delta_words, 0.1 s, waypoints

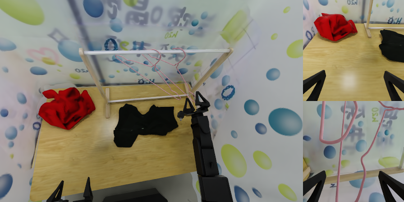R 297 548 283, -16 -9 98, 12 -99 -7, 91. L -226 660 -98, -9 36 93, 99 -3 11, 100. Base. Camera 794, 13 90 41, 99 -15 0

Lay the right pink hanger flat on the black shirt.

R tipaway 0 close 75 L right 0 B499499500
